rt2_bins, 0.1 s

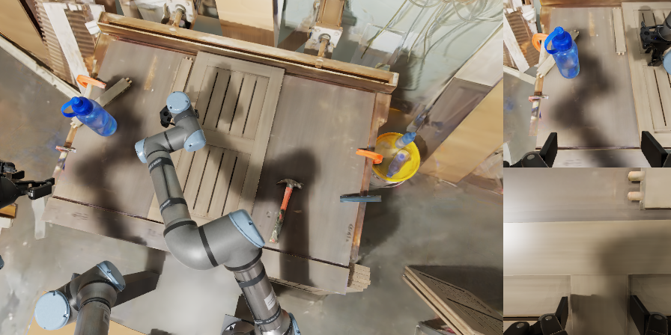R 727 92 25, 0 0 -100, 100 2 0, 69. L 378 366 431, 49 -1 -87, 2 -100 1, 88. Camera 339 -254 1336, 23 6 -97, 25 -97 0

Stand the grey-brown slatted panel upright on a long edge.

0 128 128 128 128 128 128 81 128 128 128 128 128 128 0
